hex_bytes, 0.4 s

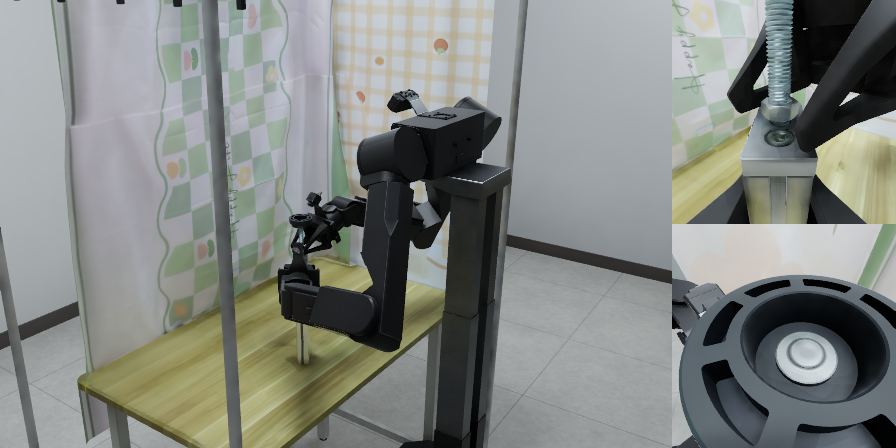R -89 655 1625, -66 39 -64, -69 -1 72, 43. L -88 713 1629, 3 0 100, 100 0 -3, 30. Camera 979, 0 34 94, 100 0 0

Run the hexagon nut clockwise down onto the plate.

7DE832821B6A7F06B68FE800800800800800800FFF
